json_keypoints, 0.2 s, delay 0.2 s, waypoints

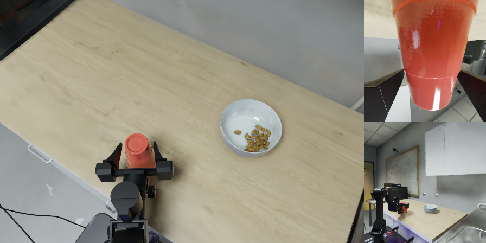R 373 237 98, 84 53 -13, -54 84 -2, 85. Camera 179 -15 756, 42 25 -87, 51 -86 0
{"arm": {"points": [272.7, 173.0, 113.3, 401.5, 192.4, 99.0, 344.8, 281.3, 97.3]}}

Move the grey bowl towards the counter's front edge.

{"arm": {"points": [300.6, 151.5, 216.8, 422.8, 161.6, 175.7, 376.4, 246.1, 171.6]}}
